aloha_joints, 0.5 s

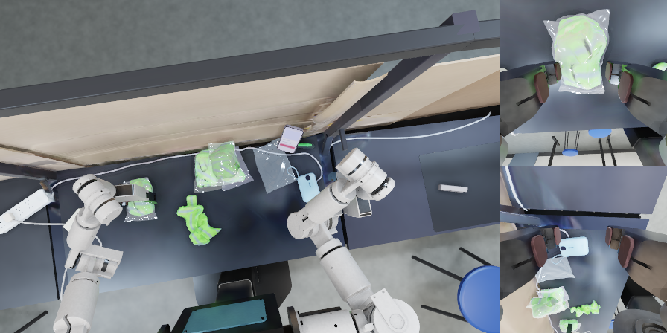R joints 152 -108 -62 -99 120 -142 -142, 346 -435 127, -2 2 -100, -100 3 2, 101. L joints -127 -86 127 -105 -40 134 -53, 440 314 44, -12 0 -99, -10 -100 1, 102. Camera 398 -116 1446, 7 -2 -100, -17 -99 0
[-2.221, -1.506, 2.214, -1.829, -0.697, 2.336, -0.917, 1.00, 2.658, -1.879, -1.075, -1.734, 2.099, -2.487, -2.479, 1.00]

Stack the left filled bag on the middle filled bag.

[-2.185, -1.493, 2.230, -1.830, -0.674, 2.301, -0.905, 0.52, 2.662, -1.877, -1.075, -1.729, 2.100, -2.485, -2.478, 1.00]
